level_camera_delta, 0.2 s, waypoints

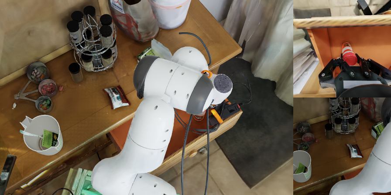R 238 1524 649, -9 98 16, -87 0 -50, 53. Camera 1384, 0 91 42, 100 0 0

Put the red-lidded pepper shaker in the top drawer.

R498499498499499499478
